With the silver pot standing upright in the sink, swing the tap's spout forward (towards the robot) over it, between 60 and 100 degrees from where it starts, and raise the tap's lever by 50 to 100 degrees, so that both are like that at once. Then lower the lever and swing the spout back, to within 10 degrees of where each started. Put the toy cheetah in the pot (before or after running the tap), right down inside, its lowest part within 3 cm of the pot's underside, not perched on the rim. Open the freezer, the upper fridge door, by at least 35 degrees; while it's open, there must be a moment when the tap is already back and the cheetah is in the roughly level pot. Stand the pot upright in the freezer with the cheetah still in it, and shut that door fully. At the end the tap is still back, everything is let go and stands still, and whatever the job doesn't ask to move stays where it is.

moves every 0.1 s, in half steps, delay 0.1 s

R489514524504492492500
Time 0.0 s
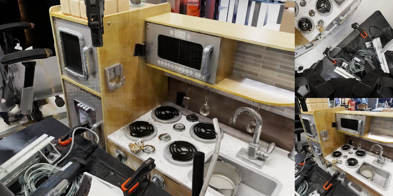C529 R471546395501600499512499401085

R478528549509484484500
R458552592517470471488
R441574629524460459488
R427590657530450451480
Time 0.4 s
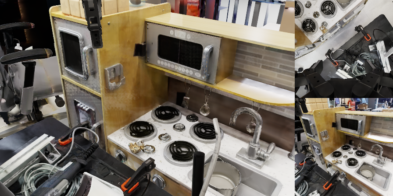C529 R470548398505600502516501401085

R417598676534446445480
R410604684536442442479
R406606688536440440484
R404608688536440440481
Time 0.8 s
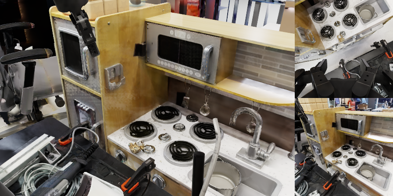C529 R462560421527594519540507409067

R402608688536440440484
R402606684536440440481
R401604680536442440485
R412592654530448449486
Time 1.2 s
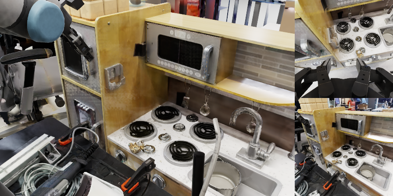C529 R452572444542581541563507423051

R423580629526456455489
R444558588517470469494
R462540552511480482500
R477524527506490490500
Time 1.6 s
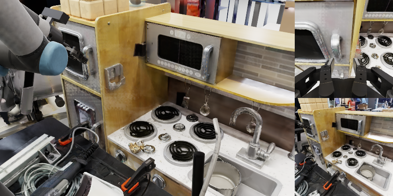C529 R443580460546568557576502436040

R489514512502494496500
R492508504
R496504502
R498502500
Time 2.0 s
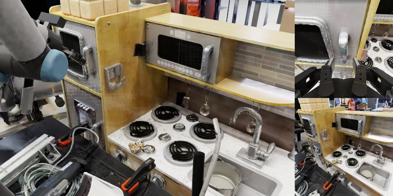C529 R441583463547564561579500439038

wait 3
R508510508
R515518517
R523526527500502500494
R529532533500502500494
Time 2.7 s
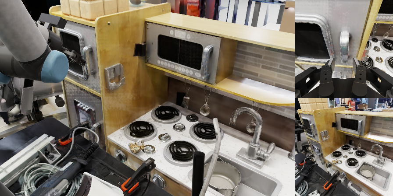C529 R441584464546565561580500440038

R534534537500502500492
R536536537
R527528529500502500489
R521518519500502500491
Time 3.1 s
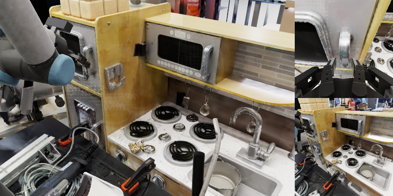C529 R444588468546565561579500439032

R512510509502502498486
R508504504502500498486
R506502502502500498473
R506500500500500500476
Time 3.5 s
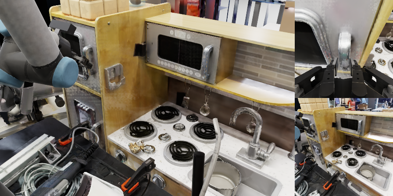C529 R446590470547564561579500439022

R489500486500500500480
R477496469500500500481
R464498459500500500481
R454498454500500500481
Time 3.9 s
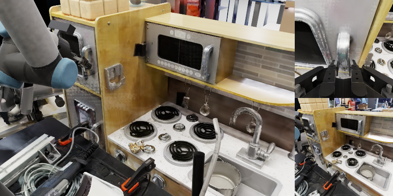C529 R445590469547564561579500439019

R448496452
R446496452
R444496454
R444496456
